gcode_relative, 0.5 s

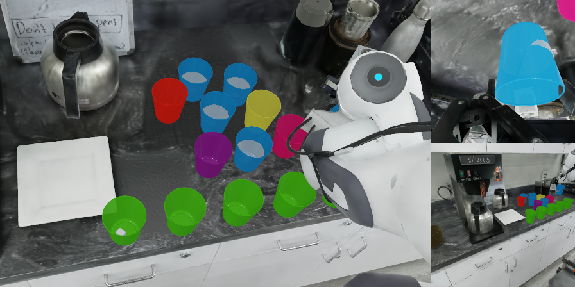R 622 -346 178, 41 -44 -80, 74 67 2, 73. Camera 178 164 854, 49 -26 -83, -24 -96 15

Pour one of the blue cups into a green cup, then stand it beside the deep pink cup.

G91 G1 X3.9 Y-14.4 Z-54.9 A-0.1 B0.1 C0.3 S33.6
